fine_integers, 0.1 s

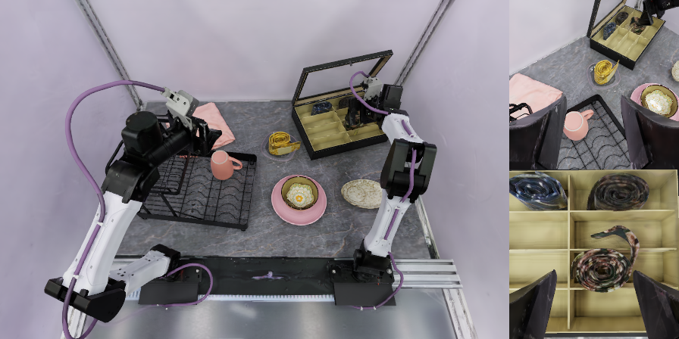R 568 -365 119, 77 22 -59, 27 -96 -1, 84. L 288 146 404, 78 -60 -19, -61 -79 0, 57. Camera -161 11 969, 50 2 -87, 1 -100 -2
56754,-36515,11922,-26726,-3587,-13467,8392,28819,14553,40407,20352,-6917,16740,5652

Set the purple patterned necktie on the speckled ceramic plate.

57696,-37135,10736,-26760,-3559,-13508,8404,28819,14549,40381,20359,-6923,16728,5698
